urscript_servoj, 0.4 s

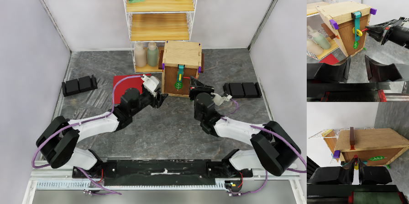R joints 36 76 27 42 45 94, 359 -149 205, 99 -13 -9, -9 1 -100, 11. L joints -45 80 38 35 2 1, 304 -7 193, 68 -73 -11, -73 -68 0, 45. Camera -189 12 955, 50 2 -87, 0 -100 -3
servoj([0.6300, 1.3289, 0.4704, 0.7270, 0.7777, 1.6408]) # right
rq_move(221) # right
servoj([-0.7926, 1.3929, 0.6582, 0.6065, 0.0339, 0.0169]) # left
rq_move(117) # left

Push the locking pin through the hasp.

servoj([0.6247, 1.3587, 0.4911, 0.7332, 0.7719, 1.6396]) # right
rq_move(255) # right
rq_move(114) # left
